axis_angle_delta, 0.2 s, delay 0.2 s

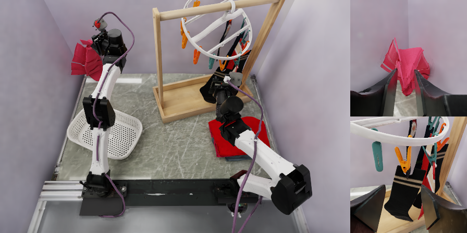R 369 -209 370, 98 -11 19, -12 -99 1, 55. L 625 383 329, 54 84 0, 84 -54 -2, 27. Camera -176 5 957, 52 -2 -85, 0 -100 2

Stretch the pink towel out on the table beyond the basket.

right position: 0.0 0.0 -0.1; rotation: -0.36 0.92 -0.17 0.4; gripper: 5.4
left position: -0.1 0.1 0.0; rotation: -0.44 -0.87 -0.22 0.2; gripper: 0.0
